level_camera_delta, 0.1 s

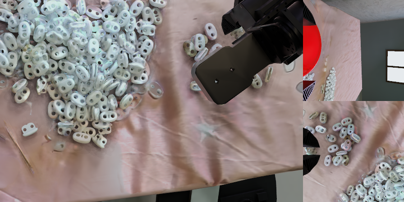R 273 818 95, -1 100 1, -61 -1 79, 13. L -286 616 -1, 1 26 97, 100 -1 -1, 94. Camera 858, 19 98 1, 98 -19 0

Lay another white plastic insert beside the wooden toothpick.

R499499498500500500493
